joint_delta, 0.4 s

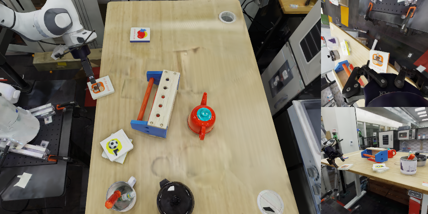R joints 18 -7 26 -151 -36 126 48, 329 163 33, 19 -53 -83, -29 77 -56, 89. Camera 588 -392 848, 3 45 -89, 100 -6 1

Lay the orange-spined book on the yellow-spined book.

R508494495494493494507499
